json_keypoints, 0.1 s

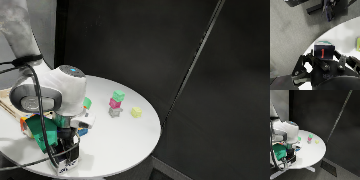R 420 -219 61, 0 0 -100, 29 96 0, 88. Camera 130 -504 569, 87 28 -41, 41 -87 28
{"arm": {"points": [419.8, -219.1, 181.3, 404.0, -270.4, 61.1, 435.9, -167.0, 61.5]}}

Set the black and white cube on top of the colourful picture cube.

{"arm": {"points": [426.1, -222.8, 169.4, 416.0, -254.8, 49.3, 436.6, -190.0, 49.5]}}
